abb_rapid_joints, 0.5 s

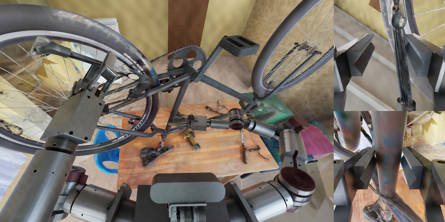R joints -19 42 28 -110 87 24 7, 390 8 382, 23 95 -21, 94 -27 -19, 31. L joints 65 -89 -128 -68 57 -62 -82, 238 195 848, 99 -8 13, 14 86 -49, 40. Camera -60 46 1019, 64 -1 -77, -1 -100 1
T_ROB_R: MoveAbsJ [-19.2,42.3,27.7,-110.1,87.5,24.3,7.1], vmax, fine, tool0;
T_ROB_R: g_MoveTo 31.4;
T_ROB_L: MoveAbsJ [65.1,-89.1,-128.0,-67.9,56.5,-62.2,-81.7], vmax, fine, tool0;
T_ROB_L: g_MoveTo 40.0;

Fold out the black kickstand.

T_ROB_R: g_MoveTo 19.7;
T_ROB_L: MoveAbsJ [69.6,-89.6,-131.0,-64.1,59.3,-60.9,-70.2], vmax, fine, tool0;
T_ROB_L: g_MoveTo 39.3;
